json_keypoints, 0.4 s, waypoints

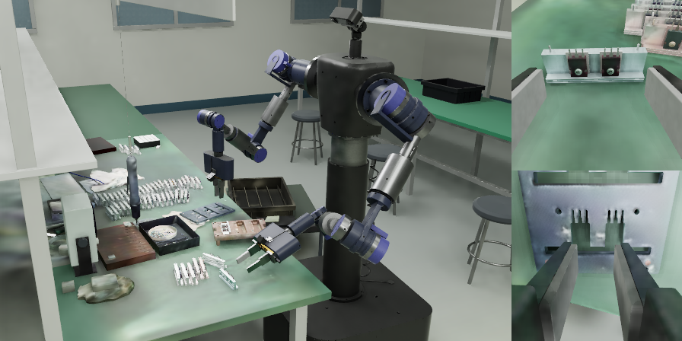R 398 -249 72, 1 0 -100, 38 -92 0, 20. L 465 281 48, 91 19 -36, 20 -98 -1, 58. Camera 936 1678 903, -32 -88 -34, -94 34 0
{"right": {"points": [397.3, -248.9, 192.3, 390.5, -230.3, 72.3, 405.8, -267.4, 72.4]}, "left": {"points": [355.5, 259.0, 91.3, 472.8, 243.1, 47.7, 457.6, 319.4, 48.3]}}

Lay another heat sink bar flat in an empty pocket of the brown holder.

{"right": {"points": [397.0, -248.8, 192.3, 390.6, -230.6, 72.3, 405.6, -266.9, 72.4]}, "left": {"points": [388.9, 268.0, 68.5, 506.2, 251.5, 25.1, 491.3, 327.8, 25.5]}}
